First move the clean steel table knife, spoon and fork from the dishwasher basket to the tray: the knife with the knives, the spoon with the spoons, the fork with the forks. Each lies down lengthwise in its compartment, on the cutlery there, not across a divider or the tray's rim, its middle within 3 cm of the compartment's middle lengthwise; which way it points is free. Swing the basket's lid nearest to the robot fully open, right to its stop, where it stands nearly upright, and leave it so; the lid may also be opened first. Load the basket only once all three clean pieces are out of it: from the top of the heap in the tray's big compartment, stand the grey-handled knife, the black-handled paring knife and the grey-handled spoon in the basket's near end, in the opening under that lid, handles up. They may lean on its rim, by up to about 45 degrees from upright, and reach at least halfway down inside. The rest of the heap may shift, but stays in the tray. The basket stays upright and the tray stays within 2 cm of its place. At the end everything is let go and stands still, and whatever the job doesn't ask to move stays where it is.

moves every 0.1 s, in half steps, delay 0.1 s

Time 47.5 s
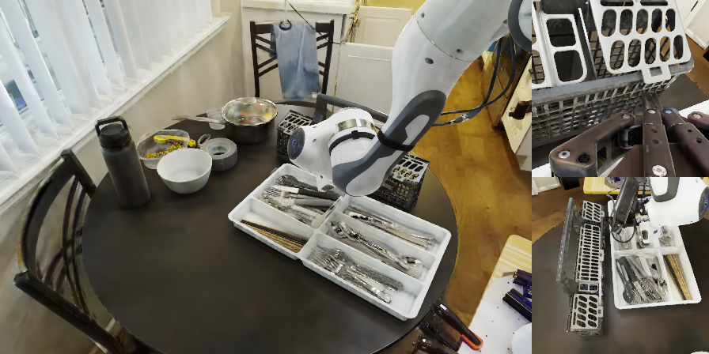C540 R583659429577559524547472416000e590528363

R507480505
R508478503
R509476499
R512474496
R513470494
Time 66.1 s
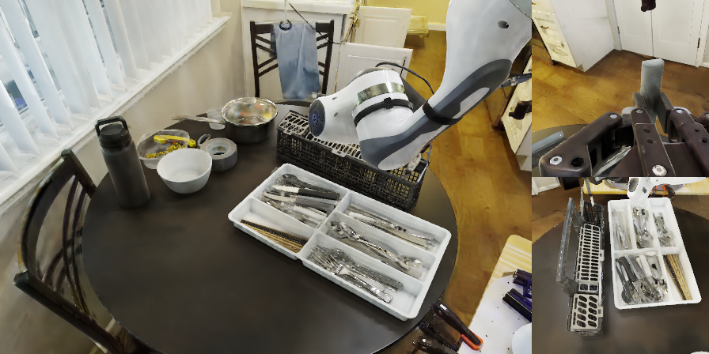C540 R599624434585537538534517407017e600514346

R500594500506494525490
R502586501504496523490
R502570501503496516490
R501558503500498511490
R499544502499498508490
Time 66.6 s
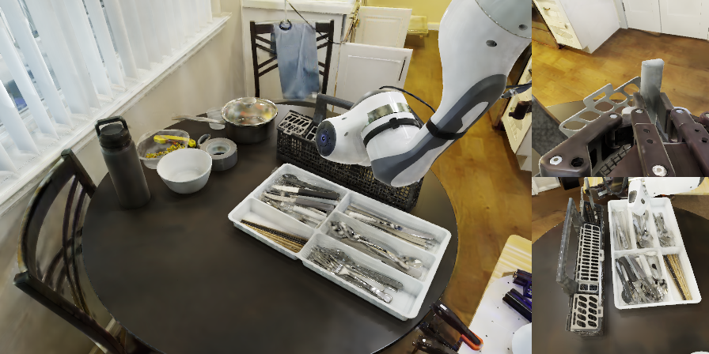C540 R599637433581543541534523409017e598516349

R499534504499498508490
R498524506499498508490
R498516506499498508490
R498512506499498508514
R498512506497498508511
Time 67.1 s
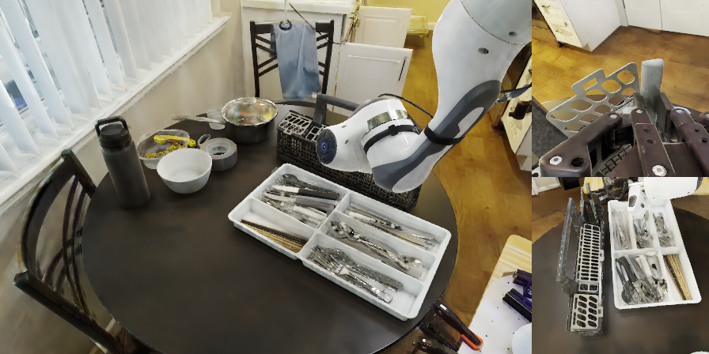C540 R599641433580544542534524409017e596518351

R501508503498500506511
R500506500
hold
R497500497
R498500495
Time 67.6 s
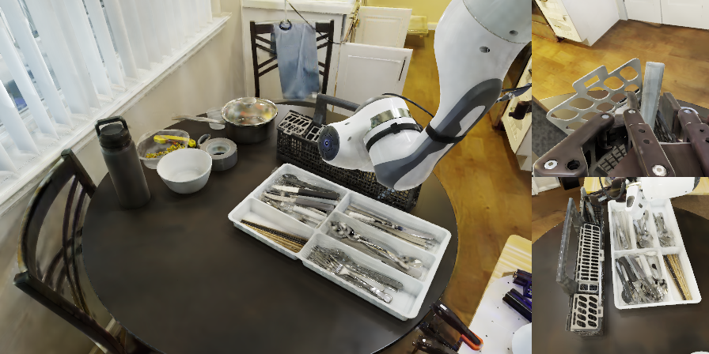C540 R599642434579546541533524409028e597518351

R499498496
hold
hold
hold
hold
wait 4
